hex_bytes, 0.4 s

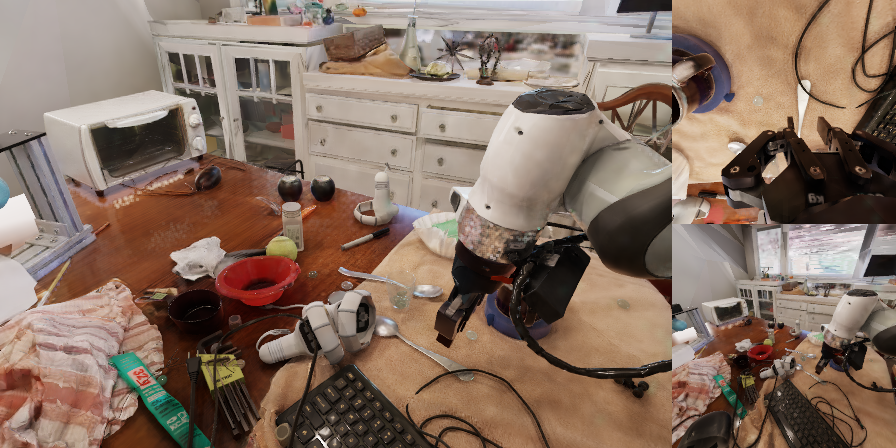R 163 438 433, -13 99 10, -64 0 -77, 34. Camera 512, -1 51 86, 100 1 0

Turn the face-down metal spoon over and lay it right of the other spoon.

7F78047FC80080080098E
